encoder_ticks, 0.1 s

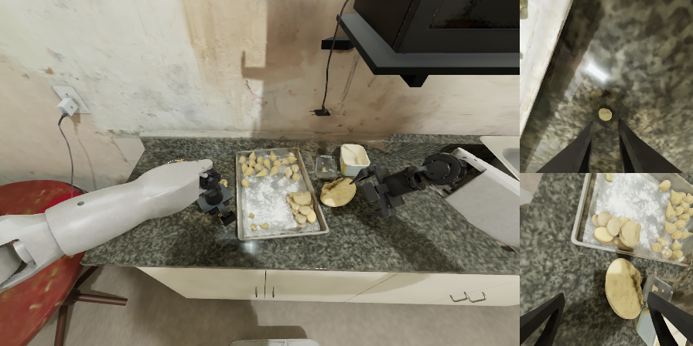R joints -15 -62 24 117 6 -11 69, 491 -231 173, 20 49 -85, 89 26 36, 89. L joints 60 52 -85 -99 -24 -6 74, 533 209 31, 1 0 -100, -58 82 -1, 26. Torso joints -81. Base. Head 0 50. Camera 163 62 691, 64 0 -77, -1 -100 -1
1872,1343,2326,3379,2116,1921,2831,89,2727,2642,1086,924,1776,1983,2890,26,-81,0,0,2048,2048,2618

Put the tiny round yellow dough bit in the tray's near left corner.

1872,1343,2326,3379,2116,1921,2831,89,2721,2636,1082,934,1769,1982,2881,26,-81,0,0,2048,2048,2620
